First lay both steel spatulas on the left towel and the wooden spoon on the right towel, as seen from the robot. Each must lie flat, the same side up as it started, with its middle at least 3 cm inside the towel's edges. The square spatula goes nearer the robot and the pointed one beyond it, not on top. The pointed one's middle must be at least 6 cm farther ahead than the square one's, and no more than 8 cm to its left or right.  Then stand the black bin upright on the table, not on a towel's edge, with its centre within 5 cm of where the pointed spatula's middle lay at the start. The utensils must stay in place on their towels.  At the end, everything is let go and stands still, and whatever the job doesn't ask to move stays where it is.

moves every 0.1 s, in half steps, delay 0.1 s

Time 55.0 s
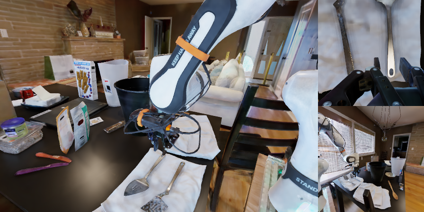C523 R505599371500600497419501559036e572450325

R532496566501512510500
R538496581501514512500
R528496570501510512500
R530494570500510514500
R529494572500512514500
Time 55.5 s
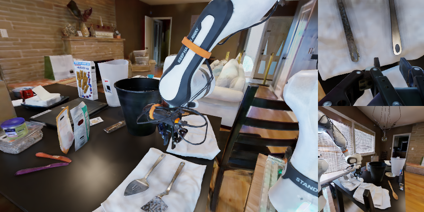C523 R515599381498600496425501566036e574449330

R538494581500514514500
R528494570501510512500
R529494574502510512500
R533494577502510512500
R540494586502512512500
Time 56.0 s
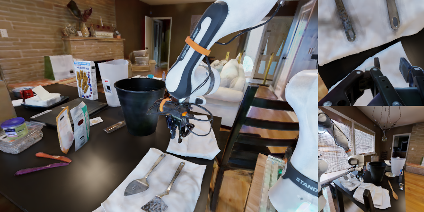C523 R523599392494600494431501573036e576449334

R531494574503508510500
R535496577503508508500
R535496579503510508500
R541496588503510508500
R531496576503508506500
